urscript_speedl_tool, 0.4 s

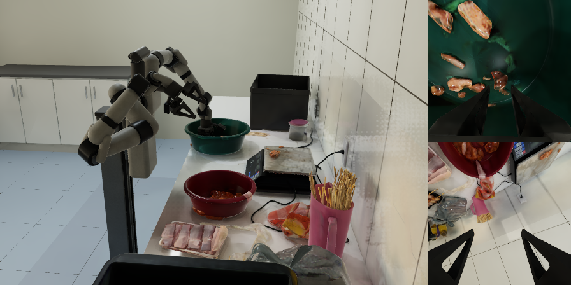R -59 421 1516, 79 61 -7, 37 -39 85, 89. L -44 806 2218, 1 100 1, -31 1 -95, 40. Camera 847, 0 34 94, 100 0 0

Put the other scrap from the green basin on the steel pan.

speedl(in_tool([0.000, 0.000, 0.000, 0.00, 0.00, 0.00]), a=5) # right
rq_move(3) # right
speedl(in_tool([-0.003, 0.000, 0.025, -0.01, 0.00, -0.01]), a=5) # left
rq_move(139) # left
